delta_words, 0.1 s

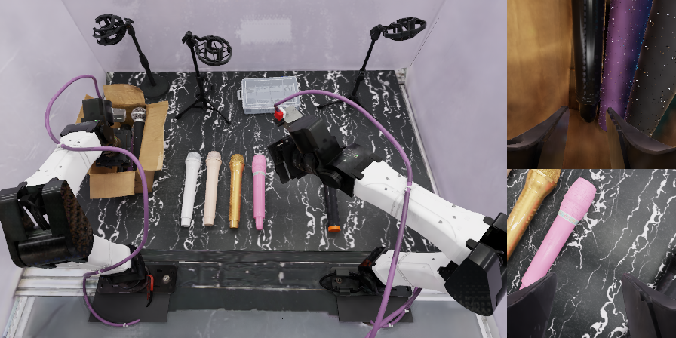R 77 663 391, -37 70 62, 86 0 51, 61. L -407 742 441, -26 88 40, 97 22 13, 36. Camera 834, -1 87 49, 100 2 0

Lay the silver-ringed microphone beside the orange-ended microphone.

R right 0 tipaway 0 open 1 L left 9 down 27 away 10 tipaway 3 cw 1 close 1
